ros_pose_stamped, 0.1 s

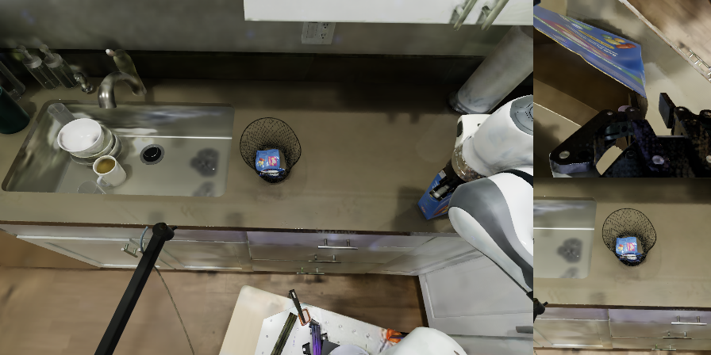R 445 -82 208, 23 -17 -96, -77 57 -28, 29. Camera 41 236 813, 45 14 -88, 29 -96 0
pose: {position: {x: 0.4453, y: -0.0823, z: 0.2082}, orientation: {x: -0.444, y: 0.885, z: -0.126, w: 0.066}}
gripper: {position: 0.0292}

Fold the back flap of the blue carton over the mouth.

pose: {position: {x: 0.4620, y: -0.0966, z: 0.2127}, orientation: {x: -0.458, y: 0.887, z: -0.056, w: 0.027}}
gripper: {position: 0.0296}
